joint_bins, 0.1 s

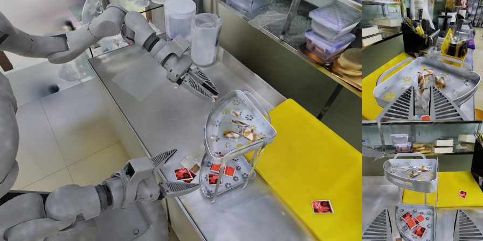R joints -129 4 7 -162 6 -16 6, 330 -258 318, 92 0 -38, -2 -100 -3, 119. L joints 23 33 27 -124 -37 58 -27, 529 -113 391, 37 -83 -43, -91 -41 1, 28. Camera 126 -553 983, 34 53 -78, 84 -54 0

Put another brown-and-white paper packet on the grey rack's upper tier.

128 128 128 128 128 128 128 252 117 115 139 143 133 130 132 55
